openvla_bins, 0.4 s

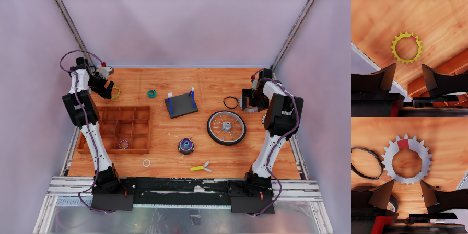R 418 -48 1087, 3 22 97, 100 6 -5, 83. L -402 -138 1128, 32 12 94, 79 51 -34, 81. Camera 936, -2 -51 -86

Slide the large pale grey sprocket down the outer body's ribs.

128 128 128 128 128 128 239 128 128 128 128 128 128 233
